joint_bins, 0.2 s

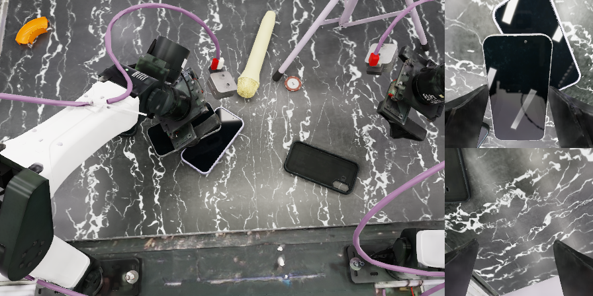R joints -7 85 68 -64 -20 -66, 272 -312 127, 18 32 -93, 87 -48 1, 89. L joints -30 98 65 -36 17 33, 293 97 66, 15 -44 -89, -92 -38 3, 72. Camera -5 35 798, 32 -1 -95, -5 -100 -1

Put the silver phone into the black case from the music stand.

115 130 132 126 129 129 254 116 136 137 126 129 130 87
